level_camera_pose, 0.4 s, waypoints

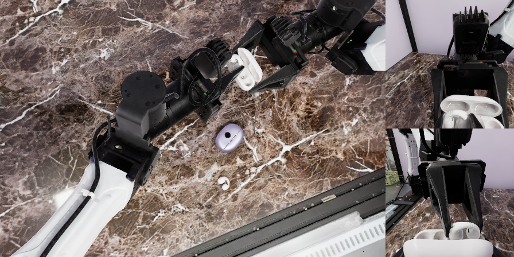R 86 576 212, -86 0 -52, -52 2 86, 68. L 64 553 214, 79 18 59, 60 0 -80, 26. Camera 757, 0 98 19, 100 0 0
R522644303414500448448502586068 L516638303579518559560500420026

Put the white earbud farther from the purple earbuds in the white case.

R522644303414500449449502586027 L516639304578518560561500420022
